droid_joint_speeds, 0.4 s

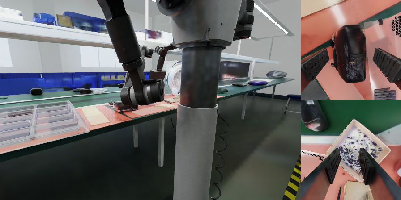R joints -1 77 -23 -83 70 62 80, 545 -208 96, 35 0 -94, 0 -100 0, 32. L joints -91 -112 146 -109 33 131 -101, 364 176 73, 12 23 -97, 89 -46 1, 80. Camera -361 573 237, 76 -61 -21, -63 -78 0

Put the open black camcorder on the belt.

[0.00, 0.00, 0.00, 0.00, 0.00, 0.00, 0.00, 0.60, -0.03, 0.16, 0.07, 0.06, -0.24, -0.10, -0.24, 0.00]
